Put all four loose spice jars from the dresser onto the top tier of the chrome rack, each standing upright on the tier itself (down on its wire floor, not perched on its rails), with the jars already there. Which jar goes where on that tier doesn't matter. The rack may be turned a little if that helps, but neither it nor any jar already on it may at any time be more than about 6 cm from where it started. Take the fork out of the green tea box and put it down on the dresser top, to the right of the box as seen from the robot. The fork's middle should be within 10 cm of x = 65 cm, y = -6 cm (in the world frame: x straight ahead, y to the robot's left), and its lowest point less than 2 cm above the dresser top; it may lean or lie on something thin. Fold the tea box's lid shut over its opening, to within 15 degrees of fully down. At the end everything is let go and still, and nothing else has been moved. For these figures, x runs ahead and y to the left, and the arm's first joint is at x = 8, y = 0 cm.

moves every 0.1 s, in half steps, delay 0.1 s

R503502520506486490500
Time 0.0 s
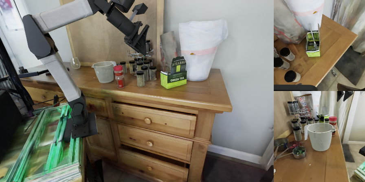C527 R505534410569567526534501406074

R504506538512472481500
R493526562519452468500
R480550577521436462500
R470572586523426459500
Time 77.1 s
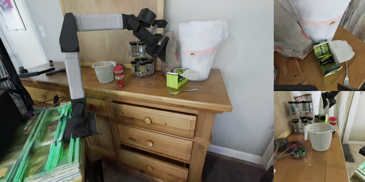C527 R530549432570563533543500410074

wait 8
R507502502514500505500
R514504505529500509500
R521502501545500513500
R527500499557500514500
R532502498564500515500
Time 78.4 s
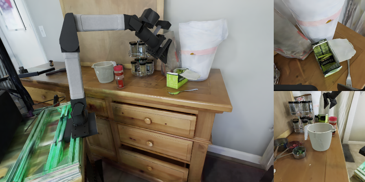C527 R532550429567563539541512410074

R534506497564500517500
R536506497564500517495
R536504497566500516495
R536500495566500514494
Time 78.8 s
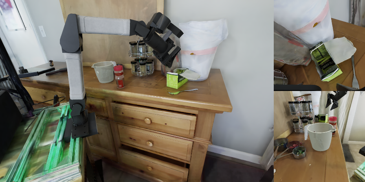C527 R537552424563556553534541416069

R537496493566500514500
R537496491565500512490
R537494491565500512500
R536496489563500513491
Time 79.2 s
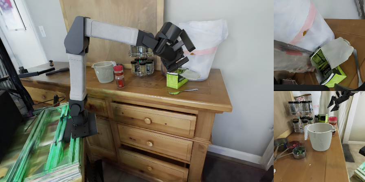C527 R544555419561545565525568431057

R538494486563500511500
R538494486563502511493
R537494484563502511500
R537494484563502511500
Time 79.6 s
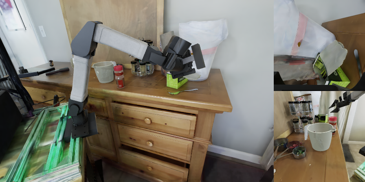C527 R550558415560530574514587453048

R535492483563502511500
R531496484561502511500
R529498484560502509500
R526504489551502506500
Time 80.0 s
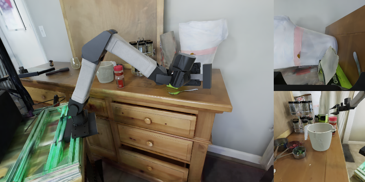C527 R557561411562514577503598480048

R525510492544502503500
R516528498528500503500
R509544502516500504500
R503528503508500500500
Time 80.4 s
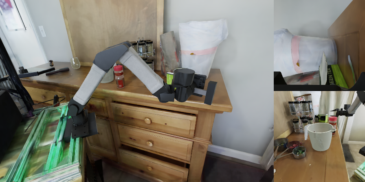C527 R561569410563504577495600499048

R500506502503500495500
R499490502502500491500
R499486502502500491500
R499488502502500491500
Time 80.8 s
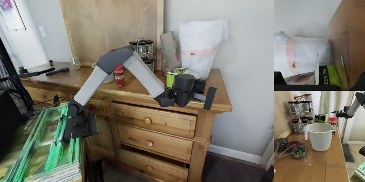C527 R562572410563504577493600501048

R497490503500500494500
R497494503
R497498503
hold
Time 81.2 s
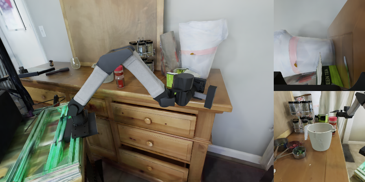C527 R562571410563502577496600501048

hold
hold
hold
hold
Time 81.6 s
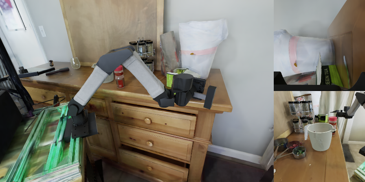C527 R562571410563501577496600501048

hold
R513500509
R523502519501500504500
R536500526
R546500536
R546504536501500504491
R544508534501502506491
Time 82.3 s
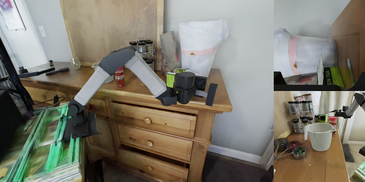C527 R564570414562500579498600501045

R538512529501502506489
R536512526501502506494
R529510517500502506500
R523508509500502506500
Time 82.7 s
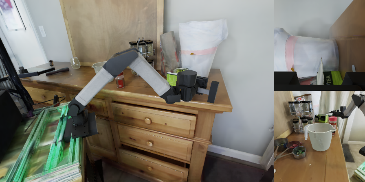C527 R568571419561500579499600501029

R519506503500504506500
R518506499499504504500
R516506500
R516506500
